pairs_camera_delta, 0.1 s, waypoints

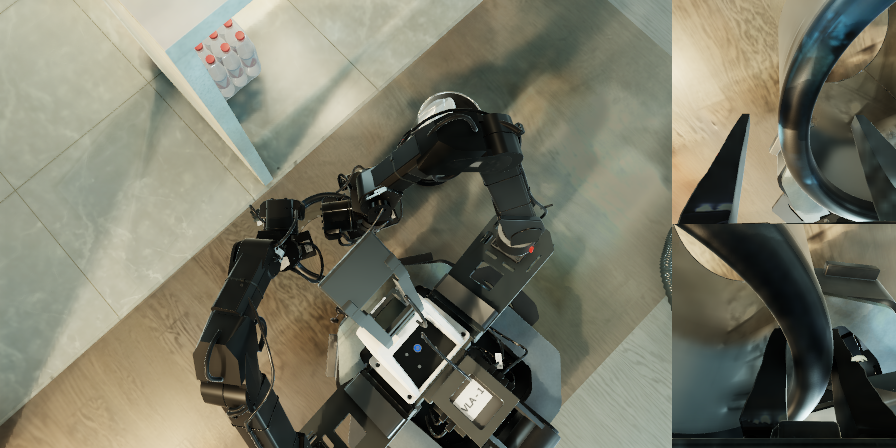R 73 2 911, 1 14 99, 94 -34 4, 19. L -99 54 879, -4 0 100, 94 -33 4, 55. Camera 1405, 0 -15 -99

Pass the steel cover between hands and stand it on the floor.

R: position x=+0 y=+0 z=-1 rotation rx=+0.3 ry=-0.3 rz=-0.1 grip=-19 | L: position x=-3 y=+4 z=+13 rotation rx=-0.1 ry=-0.5 rz=-0.6 grip=-1
